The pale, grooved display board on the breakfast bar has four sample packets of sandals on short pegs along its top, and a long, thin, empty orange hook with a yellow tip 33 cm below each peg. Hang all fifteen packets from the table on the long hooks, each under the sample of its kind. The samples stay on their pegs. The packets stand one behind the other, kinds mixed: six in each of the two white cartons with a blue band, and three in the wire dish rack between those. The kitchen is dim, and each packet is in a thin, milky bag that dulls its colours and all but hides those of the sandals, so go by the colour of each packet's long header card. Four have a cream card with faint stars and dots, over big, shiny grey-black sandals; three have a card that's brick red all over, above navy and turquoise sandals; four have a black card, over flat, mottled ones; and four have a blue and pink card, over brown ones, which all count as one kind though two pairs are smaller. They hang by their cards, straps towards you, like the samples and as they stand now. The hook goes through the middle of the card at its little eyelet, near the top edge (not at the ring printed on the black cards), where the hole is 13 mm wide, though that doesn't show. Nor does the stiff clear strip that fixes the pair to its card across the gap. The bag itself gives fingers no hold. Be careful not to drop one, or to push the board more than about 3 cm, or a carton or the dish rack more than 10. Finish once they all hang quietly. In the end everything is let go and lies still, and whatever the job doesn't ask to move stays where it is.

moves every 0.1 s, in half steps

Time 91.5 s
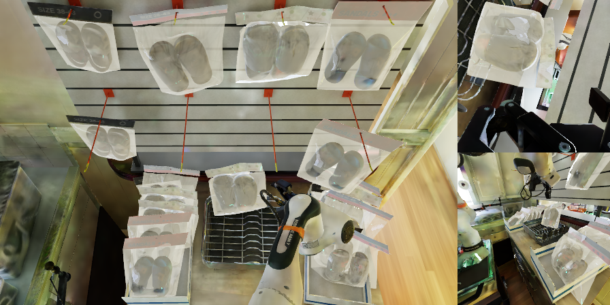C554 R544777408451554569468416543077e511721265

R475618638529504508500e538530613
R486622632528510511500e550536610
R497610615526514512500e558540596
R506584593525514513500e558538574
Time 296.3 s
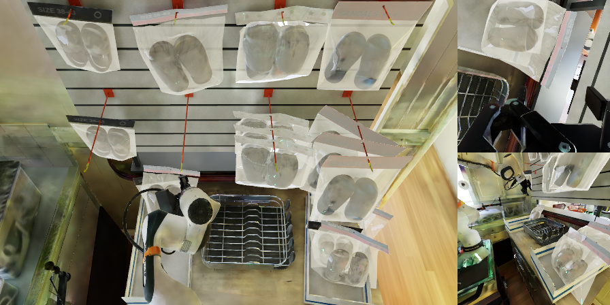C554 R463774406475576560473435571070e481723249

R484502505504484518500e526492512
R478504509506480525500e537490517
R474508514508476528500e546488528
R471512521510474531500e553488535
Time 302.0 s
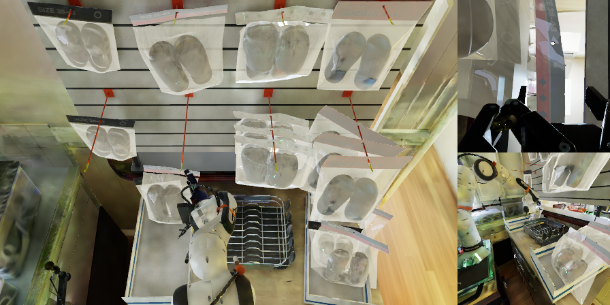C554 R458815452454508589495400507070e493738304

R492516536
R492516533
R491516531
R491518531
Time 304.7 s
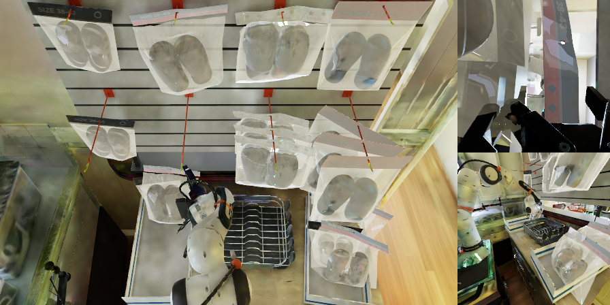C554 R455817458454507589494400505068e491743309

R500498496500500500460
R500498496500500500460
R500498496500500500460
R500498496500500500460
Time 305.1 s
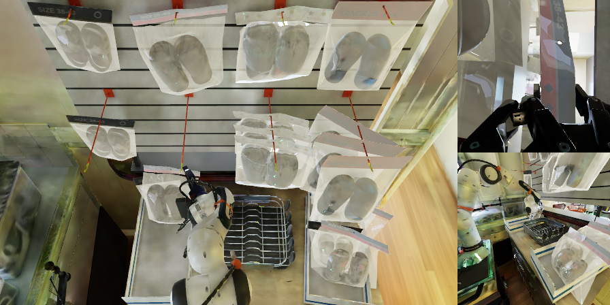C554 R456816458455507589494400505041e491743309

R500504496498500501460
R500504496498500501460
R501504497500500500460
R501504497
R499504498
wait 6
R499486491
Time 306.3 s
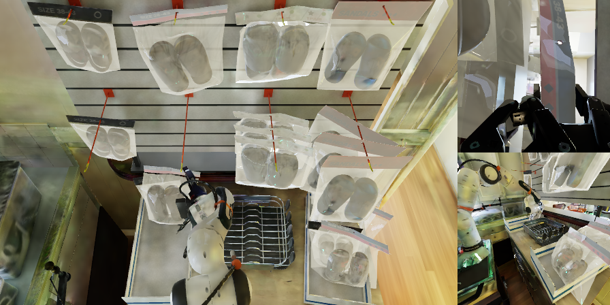C554 R456817458455507589494400505041e491743308

R499472487
R498450471501494502490
R500430458502488503490
R499418437505474508490
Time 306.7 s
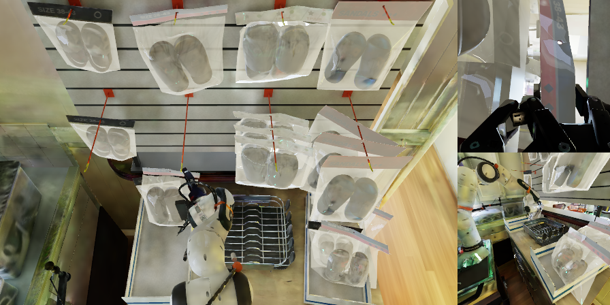C554 R455813454452508587492400505041e492740305

R498408426507464515490
R503416414506468517490
R506428404503474517490
R500440410502480515490
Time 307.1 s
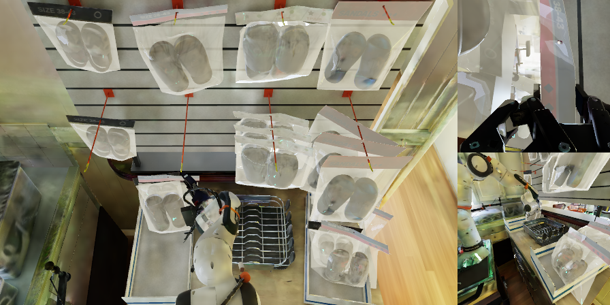C554 R455805443441503580495400500041e496733297

R497446408500486512490
R497448405499490510490
R499448400499494510490
R500452425501494509490
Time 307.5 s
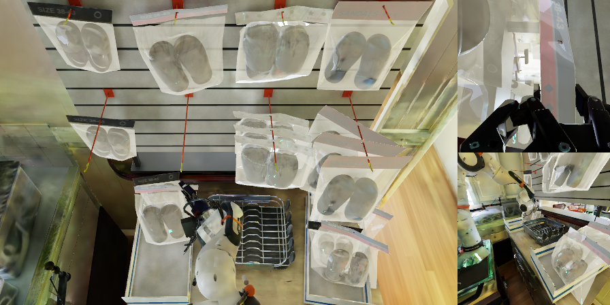C554 R454803429438503578497400501041e498727287

R502450423501496509490
R503448422503496508490
R503448414504498507490
R502450435504498507490
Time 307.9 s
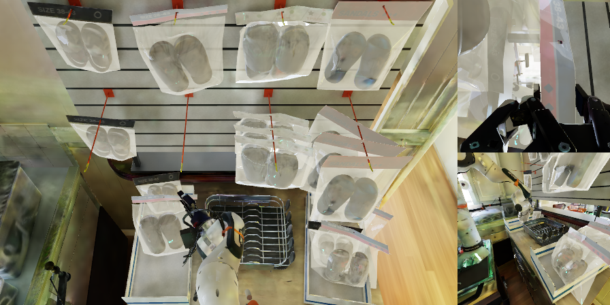C554 R454801417437504578497400502041e500723277

R503446432504498507490
R504444427504500507490
R503444418506500506490
R503448437506500506490
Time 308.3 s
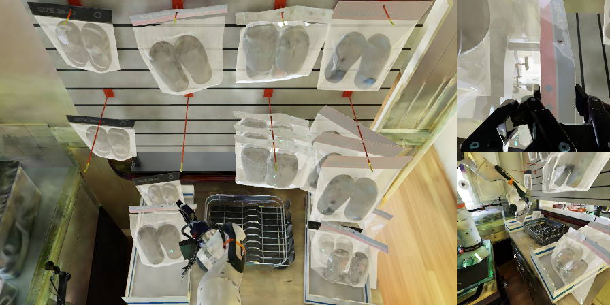C554 R454799405437504577497400502041e501721266

R504444434506502506490
R504440431504502507490
R502438423504502507490
R503422414503502505490
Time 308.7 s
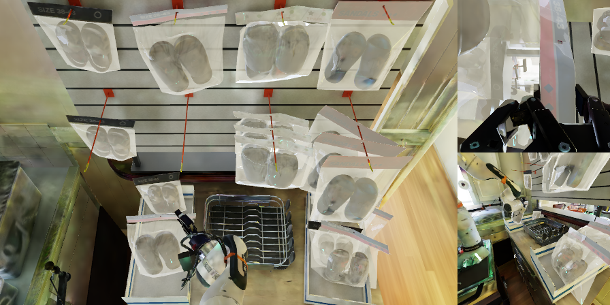C554 R454797394436503577498400502041e503720254

R502406409503504505490
R503380418503504505490
R502358428503502508490
R503334448502502511490
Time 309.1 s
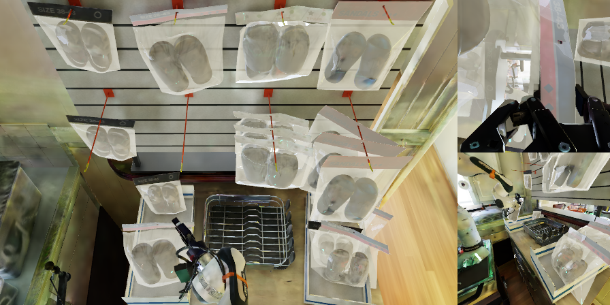C554 R454786382438503578496400500041e507722235

R503320463502500511490
R502358480501500509490
R505354492500500507490
R506348501497500507490
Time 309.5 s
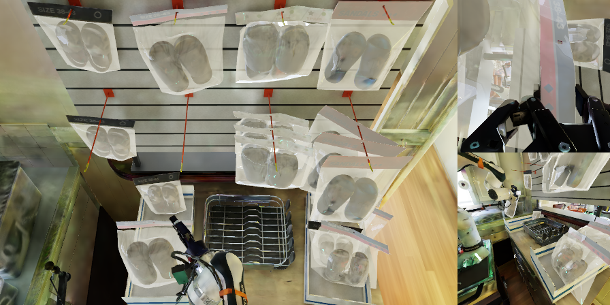C554 R455769377438501578497400499041e511726222

R519334507497498507490
R516360511498500508490
R529358513499502510490
R550362511498502508490
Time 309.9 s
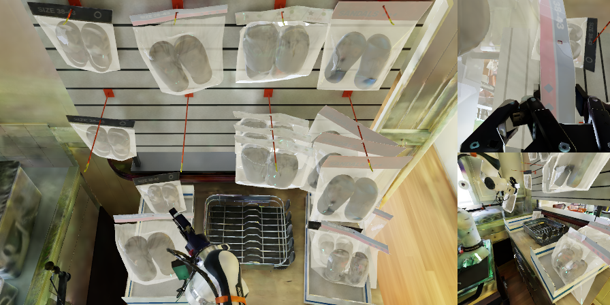C554 R457754376437502578496400500041e514729217

R570352513498502508490
R594346514499502510490
R572376514499502510490
R581382513499504510490
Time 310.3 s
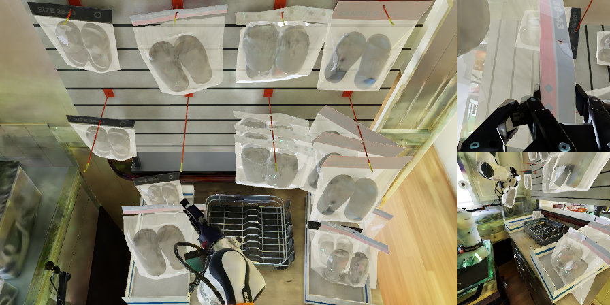C554 R469740376437502578497400499041e518731214

R591384514498504508490
R608372515498504508490
R586388513499502510490
R554412511501500509490
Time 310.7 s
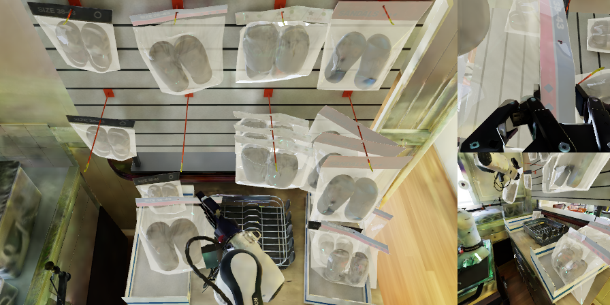C554 R481729377439501579497400500041e521733212

R525440510500500507490
R512454511499500506490
R511456510499500506490
R511456510499500506490
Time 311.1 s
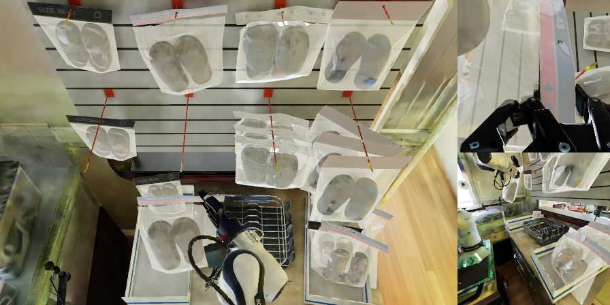C554 R482727377439501579498400499041e521733211

R510460513499500506490
R509470511
R505486511
R501498509
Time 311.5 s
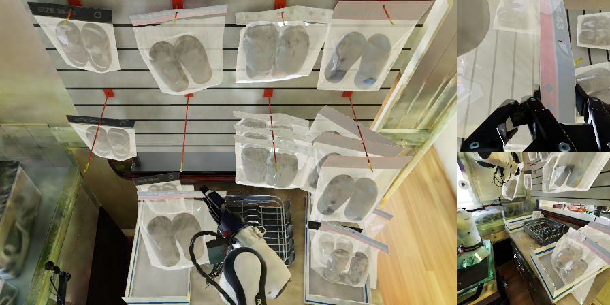C554 R483722378439500579500400499041e520733212

R499504506
hold
hold
R500498496
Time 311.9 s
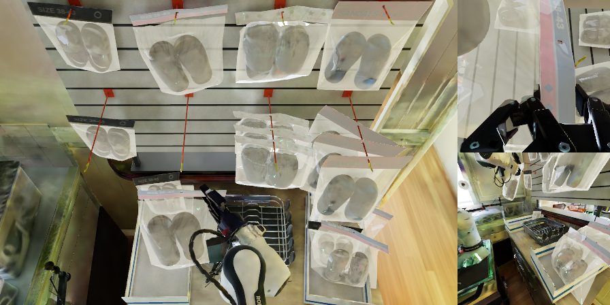C554 R483723378439500579500400500041e520732213

R500498496
R500498496
R500498496
R500498496
R500498496
R500498496
R500498496
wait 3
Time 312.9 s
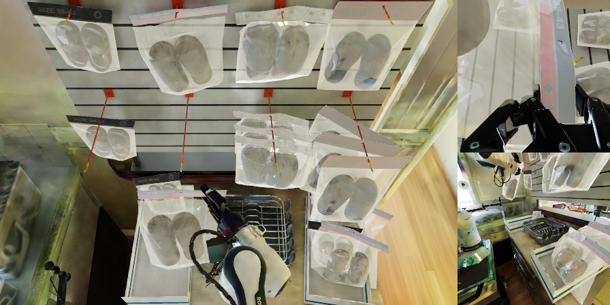C554 R483722378439500579500400500041e520732213

R499504498
R499504498
R504486507
R507468515
R513442528
R518422540
R514436545
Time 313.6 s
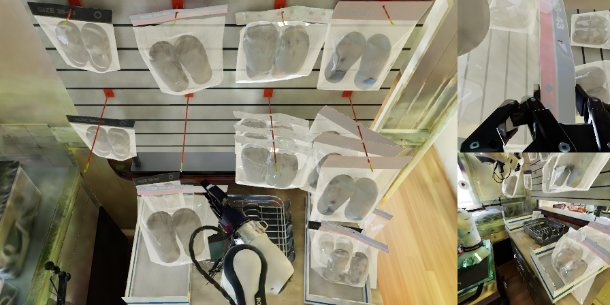C554 R484715379438499579501400499041e519731214

R509458549
R501480547
R499490543
R501494535
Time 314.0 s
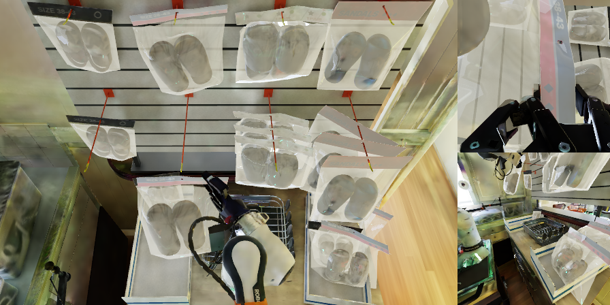C554 R485711383438499579500400499041e518729218

R501494528
R501494521
R502494518
R501496516
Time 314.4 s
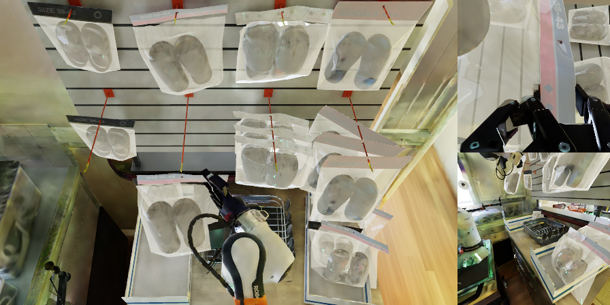C554 R485710384439499579500400499041e517728219

R501498513
R502500511
R501500506
hold
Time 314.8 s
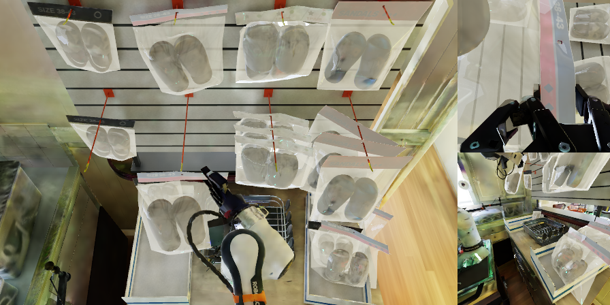C554 R485710386439500579500400500041e517728221

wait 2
R498500501
R496500505
R493498511
R490498518
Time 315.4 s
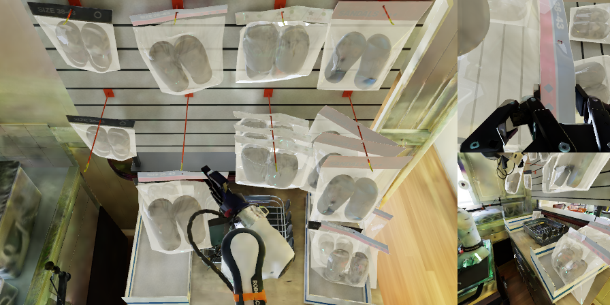C554 R485710386439500579500400500041e517727221

R491498515
R490498518
R488498519
R489498516
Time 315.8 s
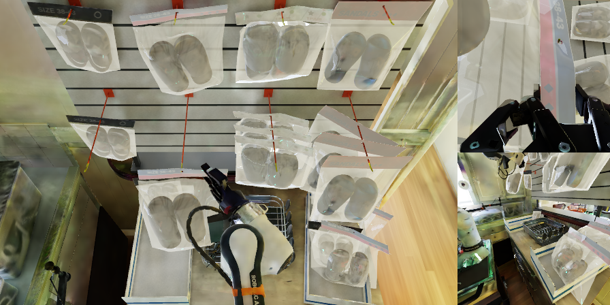C554 R484711389439501579499400501041e516726224

R492500517
R494502518
R497502514
R496500509
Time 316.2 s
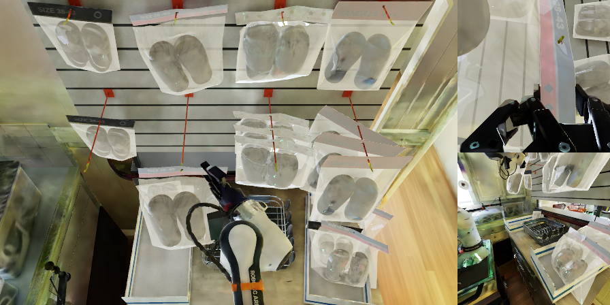C554 R484711391439502579499400502041e516726225

R495498508
R495498503
R495496503
R497496502
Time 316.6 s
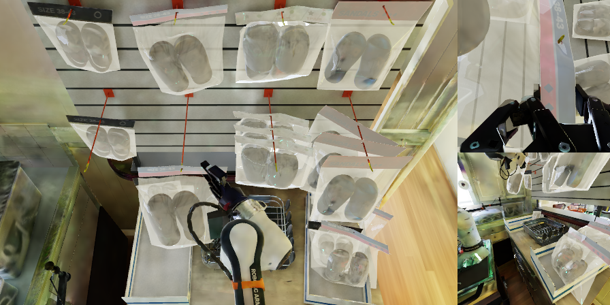C554 R484711391438501579500400501041e516725226

R498498501
hold
hold
hold
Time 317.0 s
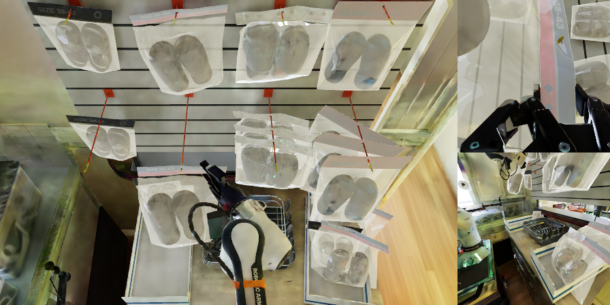C554 R484711391438500579500400500041e516725226

hold
R501500513
R501500528
R502502556498510501490
R500502580498516501490
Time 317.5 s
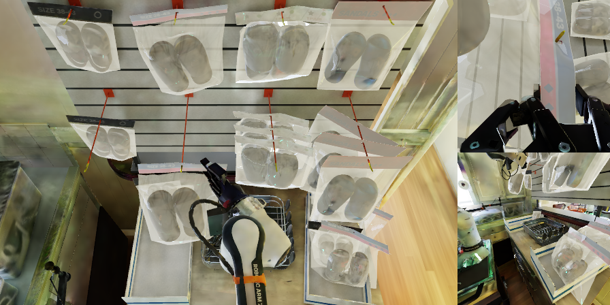C554 R484711395440499580501400500041e516724229

R498502598499524498490
R497502608499528498490
R495500598499526498490
R498500598499526498490
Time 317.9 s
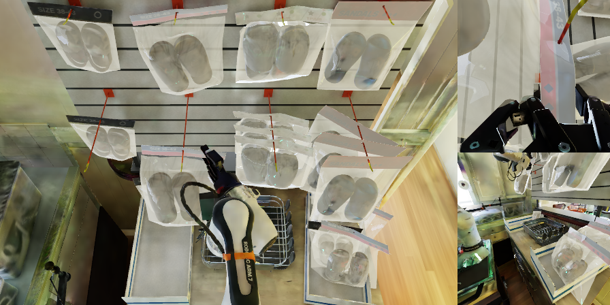C554 R483712408449499586501400500041e512721240

R501496596499528498490
R504494589499526498490
R503494581499522498490
R504496571499518498490
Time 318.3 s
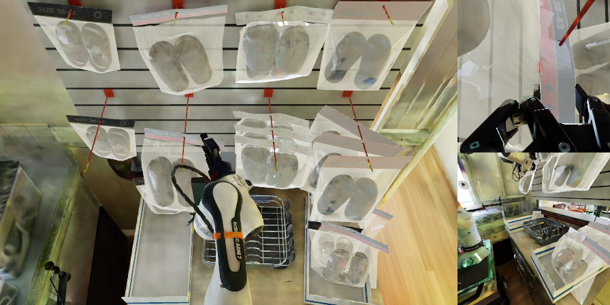C554 R483712420459500591501400500041e507720251

R507494560500516500490
R506494548500514500490
R506496536500512500490
R506496529501508497490
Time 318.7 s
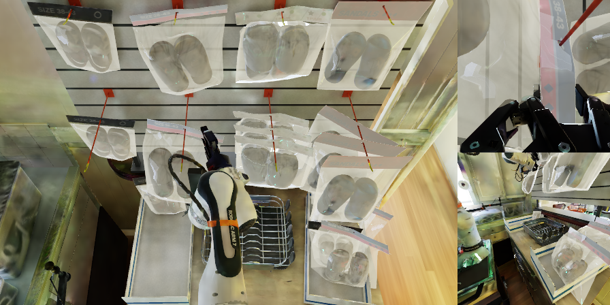C554 R483712427463500593501400500041e505720258

R506494525501506497490
R508494524
R508496524
R508496524
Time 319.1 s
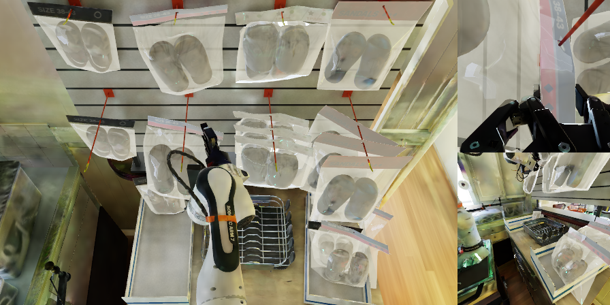C554 R483712429464500593500400500041e504720261

R508498521
R507498515
R506498510
R509496506
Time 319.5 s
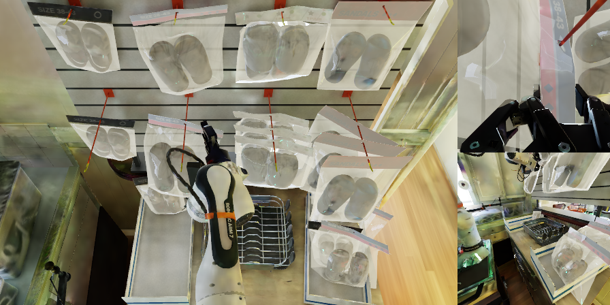C554 R483712431465500594500400500041e503720263

R508496505
R507496503
R507498503
R506498501
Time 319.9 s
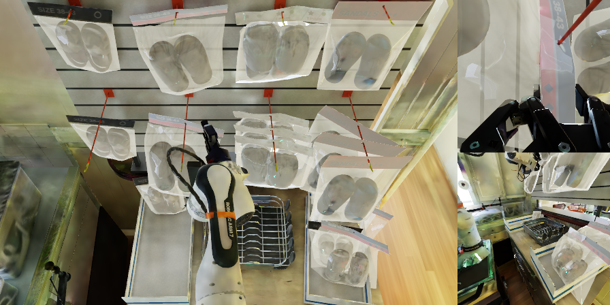C554 R483711432465500594500400500041e503720263

R504500500
hold
hold
R500502500498500501524
